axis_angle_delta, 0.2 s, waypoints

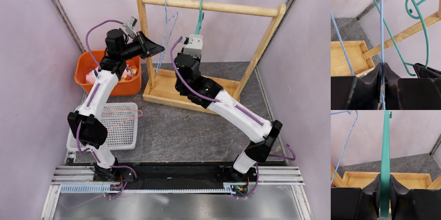R 365 -72 440, 97 -22 -5, -22 -97 1, 13. L 442 53 422, 56 -83 -6, -48 -38 79, 4. Camera -175 10 956, 50 3 -86, 1 -100 -3

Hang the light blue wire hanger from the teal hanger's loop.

right position: -0.2 -0.6 0.6; rotation: 0.15 0.04 0.99 0.1; gripper: 0.0
left position: -0.5 0.1 1.3; rotation: 0.01 -0.99 -0.17 0.4; gripper: 0.0
